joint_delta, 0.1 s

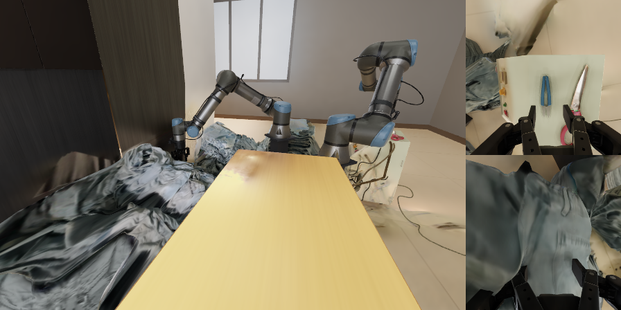R joints -102 -150 -82 -39 91 55, 666 -507 361, 0 0 -100, -93 -38 0, 72. L joints 116 -127 -78 -62 89 -16, -715 35 634, -8 0 -100, -67 74 5, 48. Camera 874 908 975, -37 -85 -38, -91 40 0

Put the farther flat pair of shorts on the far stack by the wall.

R500498501502500500501 L500500500500500500499
